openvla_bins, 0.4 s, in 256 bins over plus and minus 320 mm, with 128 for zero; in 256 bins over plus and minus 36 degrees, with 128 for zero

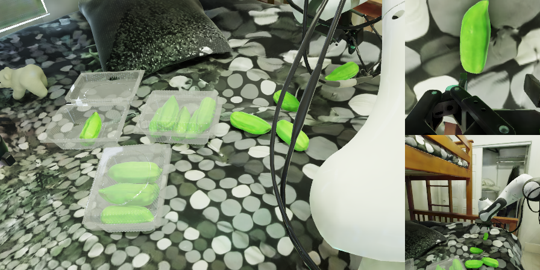R 408 -261 1120, 37 52 77, -59 -51 63, 71. Camera 724, -10 -74 -67

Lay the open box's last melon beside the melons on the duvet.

128 129 128 128 129 128 205
